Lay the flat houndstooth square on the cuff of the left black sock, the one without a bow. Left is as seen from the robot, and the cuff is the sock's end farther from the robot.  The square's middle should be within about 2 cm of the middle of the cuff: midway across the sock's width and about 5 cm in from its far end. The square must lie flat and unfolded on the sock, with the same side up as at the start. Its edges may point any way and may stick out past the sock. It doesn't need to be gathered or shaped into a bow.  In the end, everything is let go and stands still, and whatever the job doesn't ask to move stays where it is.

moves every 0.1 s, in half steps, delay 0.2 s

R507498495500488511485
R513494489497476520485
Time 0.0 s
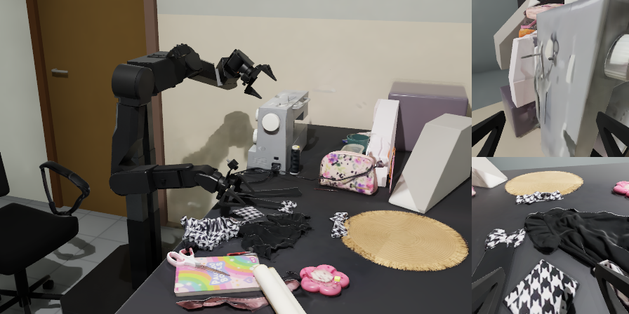C520 R511681645588536469466502406099e394678675 L534615777574561473442579518100e484611862

R521476471490470519476
R527472469490470519485
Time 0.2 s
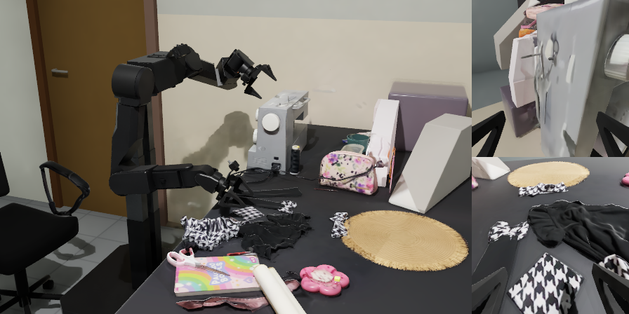C520 R511683646587543475471502404088e395678673 L534615777574561473442579518100e484611862

R522486479492472520480
R521496486495470521489
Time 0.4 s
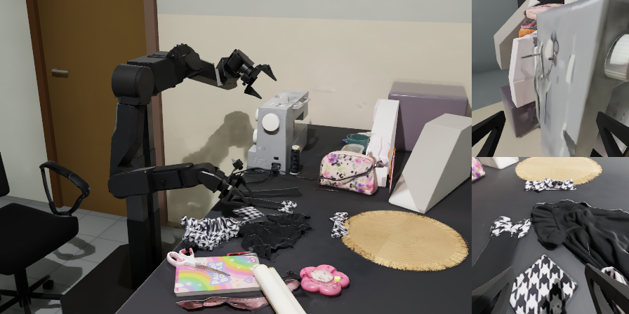C520 R513681644586549483482498402072e396676664 L534615777574561473442579518100e484611862

R518502485494470524485
R517502477491472522492
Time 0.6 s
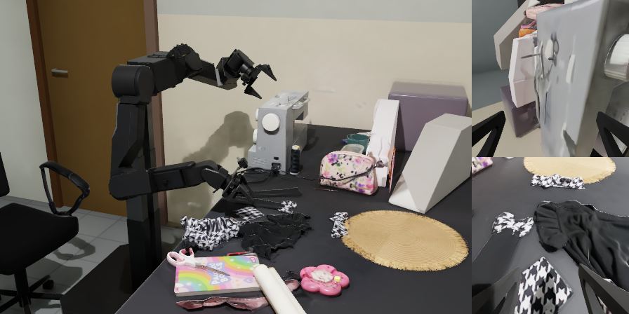C520 R514680643583555492493496400060e399673655 L534615777574561473442579518100e484611862

R517506481493472522490
R514514484494470524495
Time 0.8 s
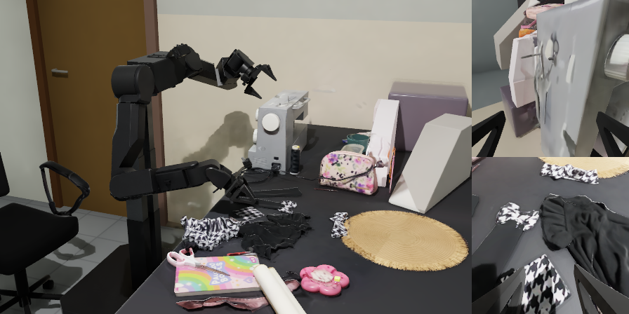C520 R515681642578562500505495400050e402670648 L534615777574561473442579518100e484611862

R512520485496470525494
R510520481494472525500
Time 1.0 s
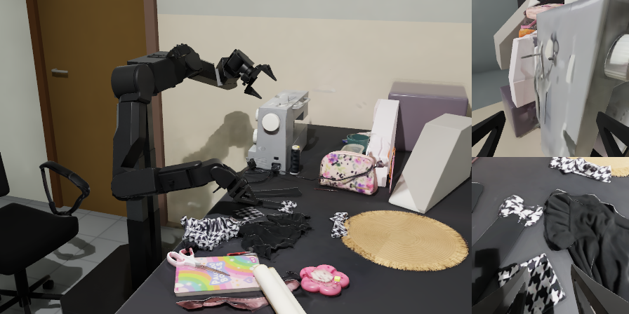C520 R516681642573568508516494402045e405667642 L534615777574561473442579518100e484611862

R508520480493476522500
R507516485496480518500
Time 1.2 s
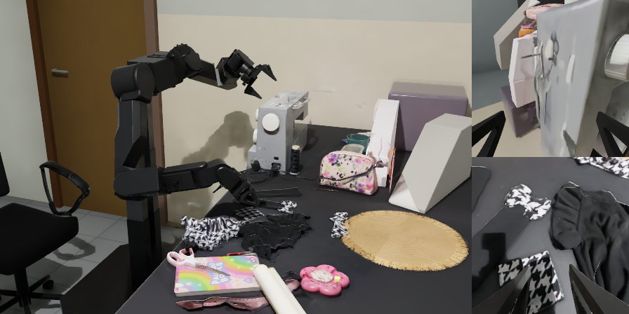C520 R517683642565574515528495404042e409663636 L534615777574561473442579518100e484611862

R506516487497482516500
R508514487497482516495
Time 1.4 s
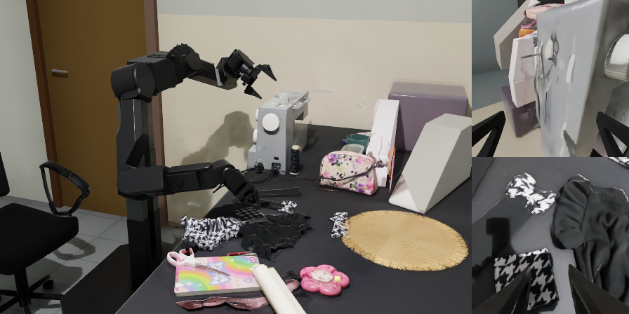C520 R517685641558579520537496407041e413660632 L534615777574561473442579518100e484611862

R505514485495482517495
R507512483495482517500
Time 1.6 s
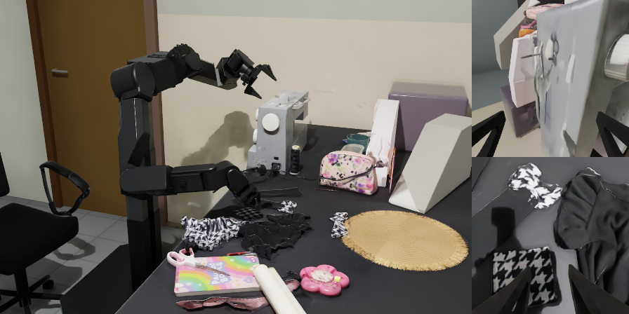C520 R518687641552582524544498410040e416657630 L534615777574561473442579518100e484611862

R505508485497492510500
R505502485
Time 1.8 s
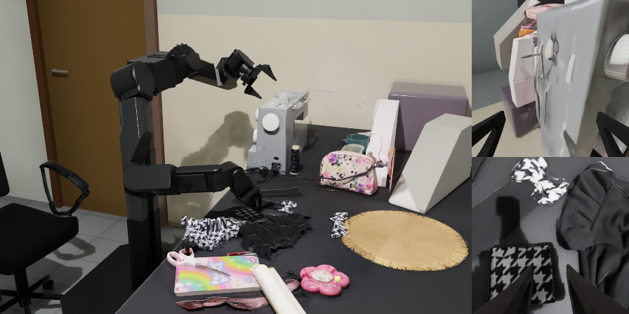C520 R518688641546585526550500414036e419655628 L534615777574561473442579518100e484611862

R499502492
R500500494
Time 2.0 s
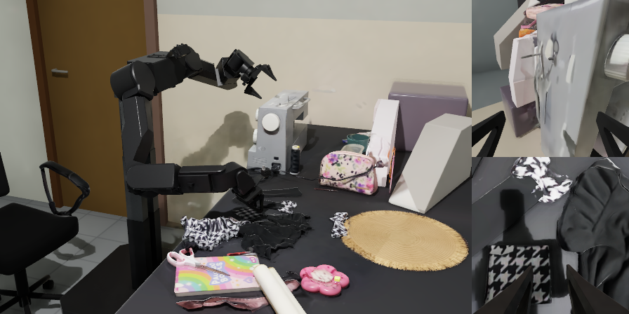C520 R519689640543586527553501415036e422654627 L534615777574561473442579518100e484611862

R497500492
R498500494
R500500494
hold
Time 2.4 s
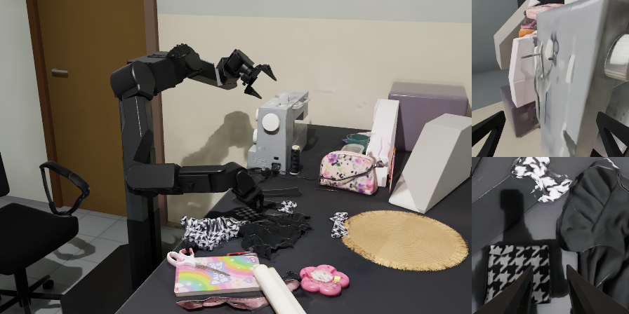C520 R518689640543586527553501415036e422654627 L534615777574561473442579518100e484611862

hold
hold
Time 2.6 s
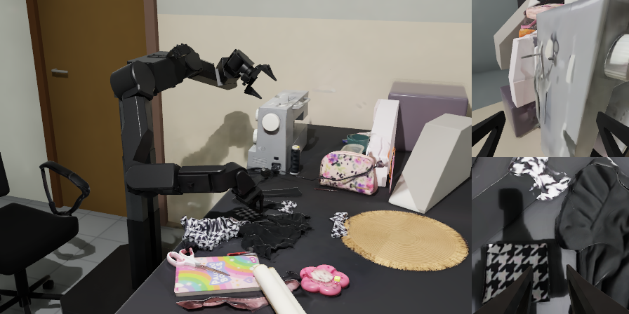C520 R518689640543587527552500415036e421653627 L534615777574561473442579518100e484611862

hold
R494504502
R489508506500502500500
R484512510
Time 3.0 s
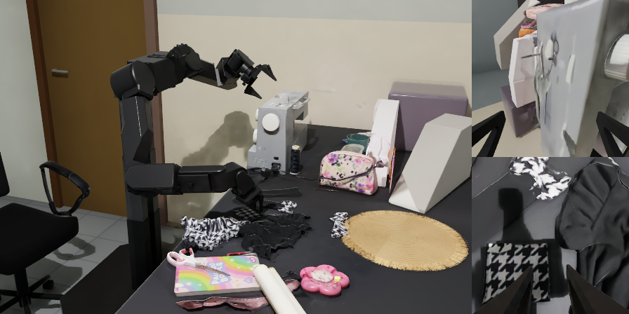C520 R518689640543587526552500415036e421653627 L534615777574561473442579518100e484611862

R482516515501502502500
R481516511
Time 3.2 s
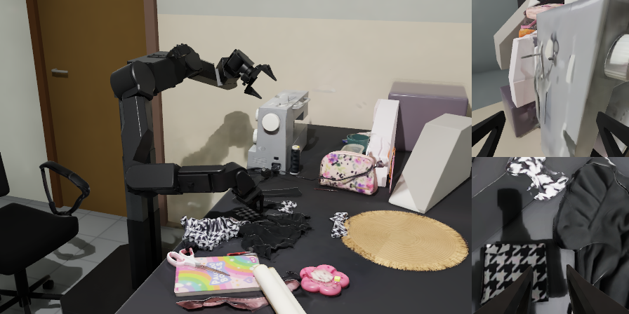C520 R518689639543587526552500414036e421653627 L534615777574561473442579518100e484611862

R487516511
R493516509
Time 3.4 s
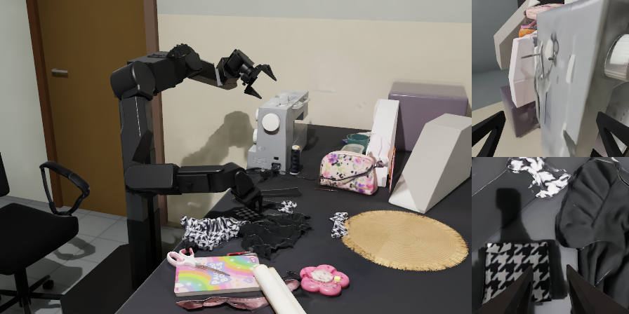C520 R517690640543587525551500414036e420654627 L534615777574561473442579518100e484611862

R492522507
R492520507
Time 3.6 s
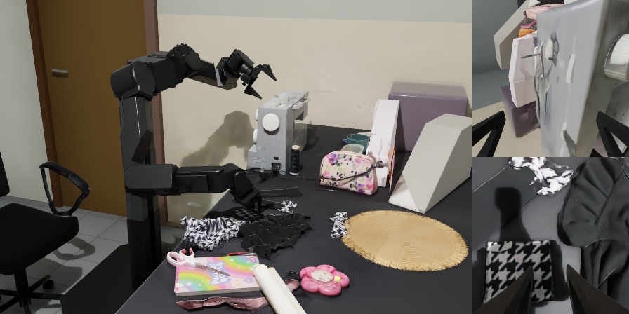C520 R517691640543587525551499414036e420654627 L534615777574561473442579518100e484611862

R490518508
R490516508
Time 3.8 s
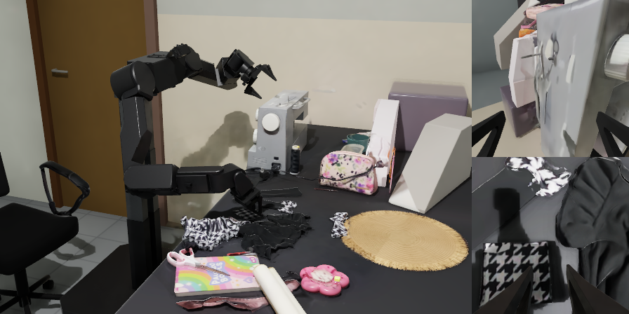C520 R517691640544587524550498414036e420654627 L534615777574561473442579518100e484611862

R490514508
R490514508
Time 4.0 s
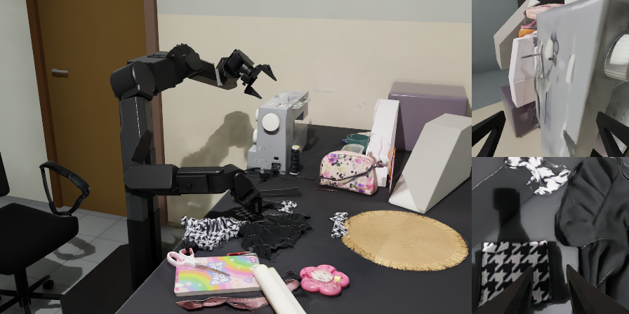C520 R517691640544587524550499414036e420654627 L534615777574561473442579518100e484611862

R491514510
R492512507
R498504507
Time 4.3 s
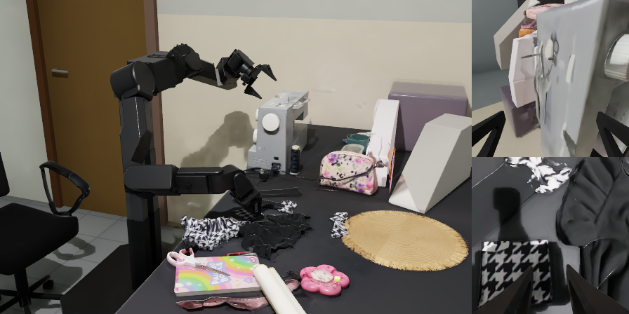C520 R517692640543587524550499414036e419655627 L534615777574561473442579518100e484611862

R501500504
hold
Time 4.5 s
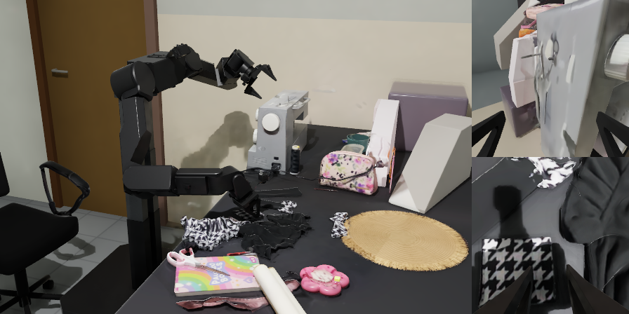C520 R516693640542587525550500414036e419655628 L534615777574561473442579518100e484611862

hold
hold
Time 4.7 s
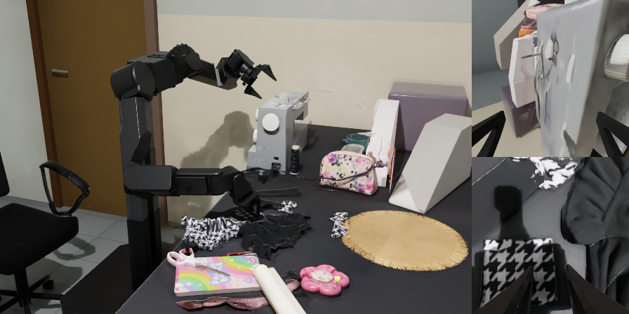C520 R516693641542587525550500414036e419655628 L534615777574561473442579518100e484611862

hold
R499506503
R498512505501500497500
R498518505
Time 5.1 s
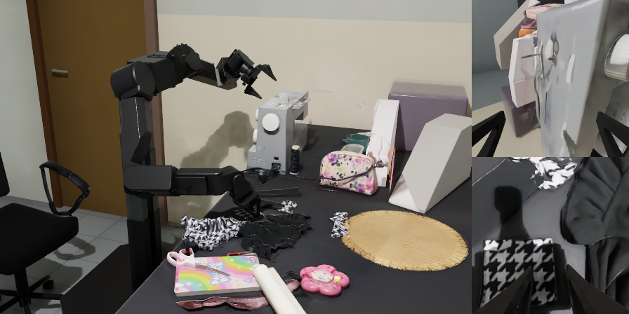C520 R516693641543587525550500414036e419655628 L534615777574561473442579518100e484611862

R496520501
R499510498501502502464
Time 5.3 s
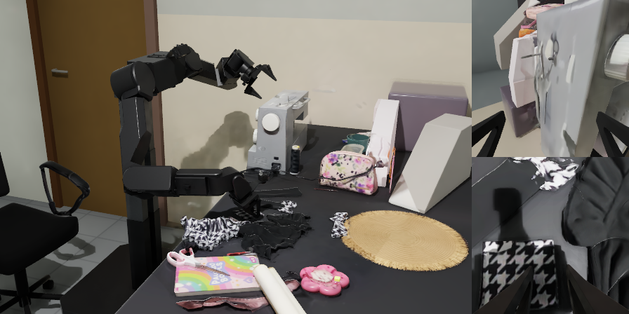C520 R516694641544586525550500414036e418656628 L534615777574561473442579518100e484611862

R497510499499502503464
R496510499499500503478
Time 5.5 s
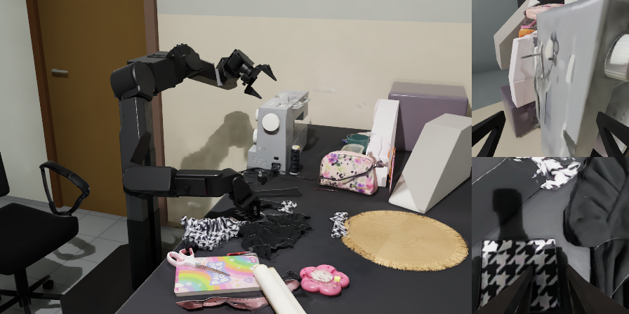C520 R516695642545586526551500414029e418656629 L534615777574561473442579518100e484611862

R494510502499498503492
R494510502501500504492
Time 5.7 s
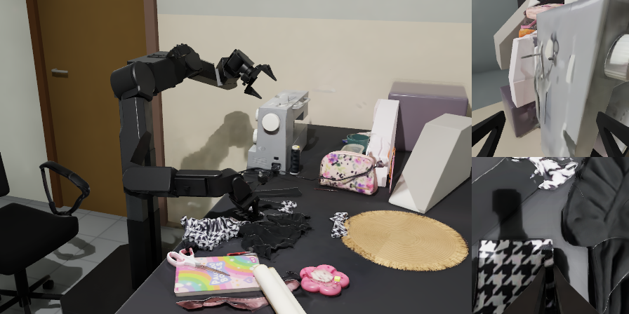C520 R516695641545586525550499413008e418656629 L534615777574561473442579518100e484611862

R496508501501500504492
R495482504
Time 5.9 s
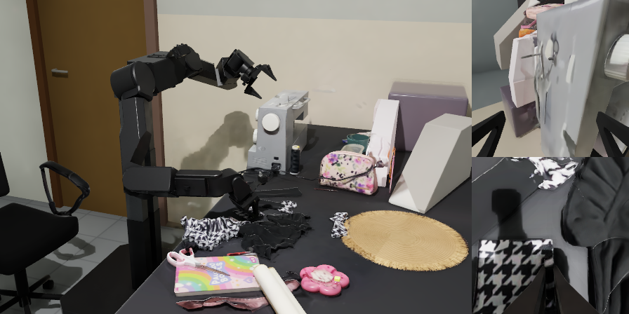C520 R516695641545586525550499413008e418656629 L534615777574561473442579518100e484611862

R493456505
R498420507
R503390509497498492492
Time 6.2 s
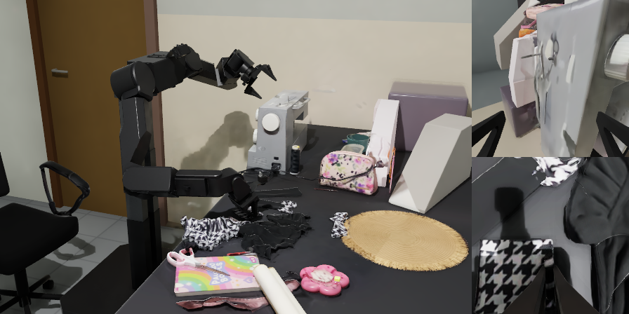C520 R515694642542587526550502413008e418656629 L534615777574561473442579518100e484611862

R506378511494498489492
R510372516495498487492e507452455
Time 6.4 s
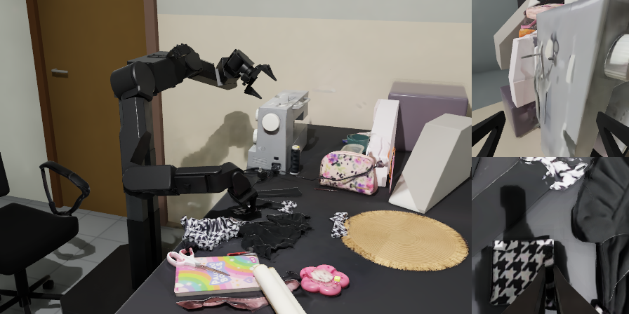C520 R513689644539588527550505414008e418656628 L534615777574561473442579518100e484611862

R519376542495498487492e520450456
R512394555488494491492
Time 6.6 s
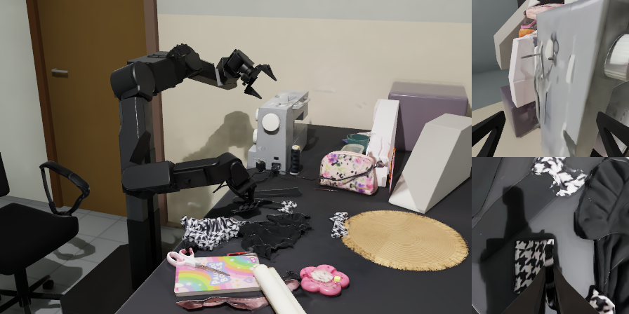C520 R513681646539588528549506413008e418654626 L534615777574561473442579518100e484611862

R515412582496492489492
R514426593500490489492e543484495
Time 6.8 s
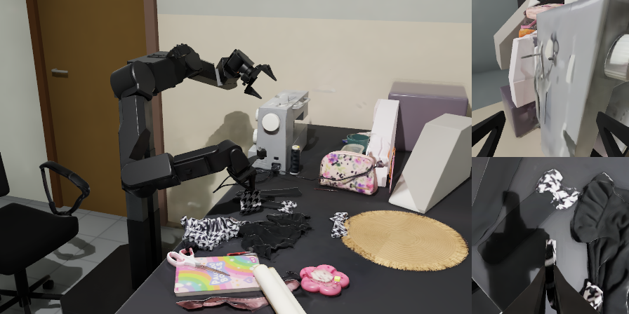C520 R513671648540588524547503412008e419650623 L534615777574561473442579518100e484611862

R513446559498492490492e531476487
R506460517495492491492
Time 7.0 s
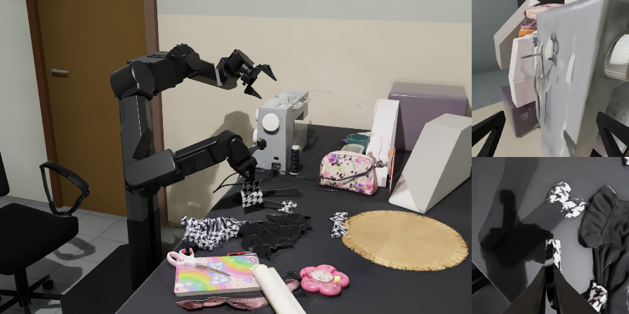C520 R514666656541588525547503412008e422650624 L534615777574561473442579518100e484611862

R504476492
R504480492
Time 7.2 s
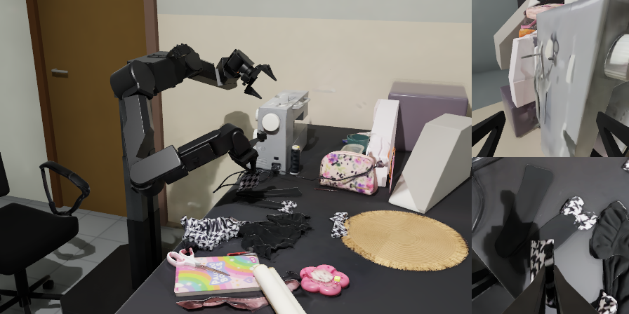C520 R515663662541587527551502414008e425649623 L534615777574561473442579518100e484611862

R504480494
R504480494
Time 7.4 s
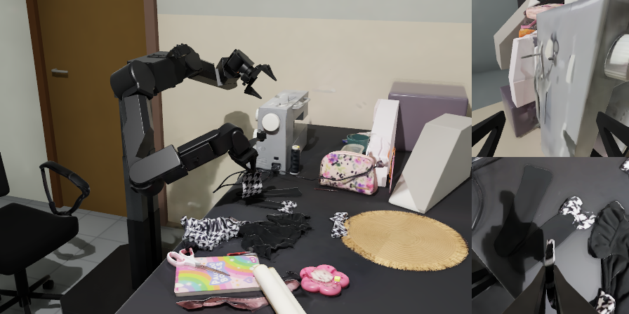C520 R515663662542587526550502414008e425649623 L534615777574561473442579518100e484611862

R505482496
R504486499
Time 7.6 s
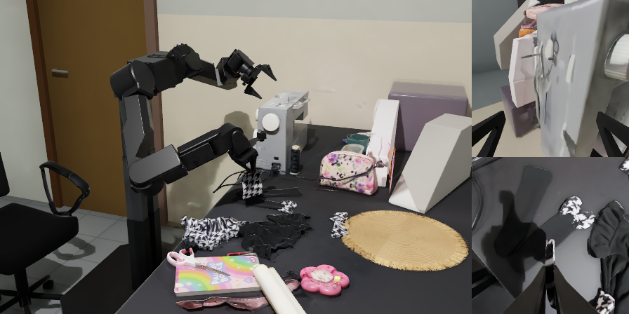C520 R515662661542587526550502414008e425648623 L534615777574561473442579518100e484611862

R501494502
hold
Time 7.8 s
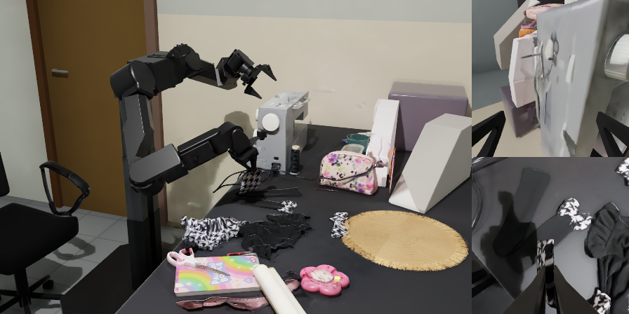C520 R515661661543587526550501414008e425648622 L534615777574561473442579518100e484611862

hold
hold
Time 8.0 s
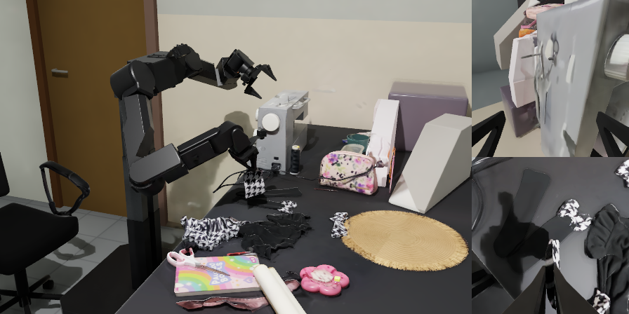C520 R515661661543587526551500414008e425648622 L534615777574561473442579518100e484611862

hold
hold
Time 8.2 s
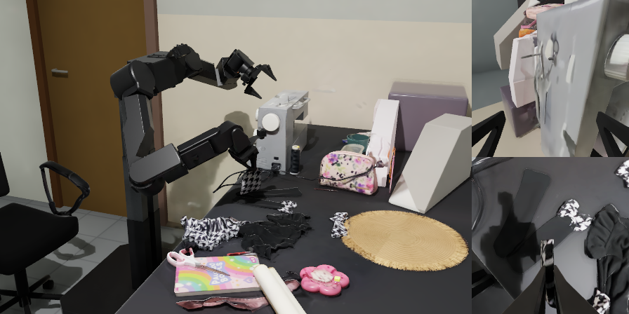C520 R515661661543587526551500414008e425648622 L534615777574561473442579518100e484611862

hold
hold
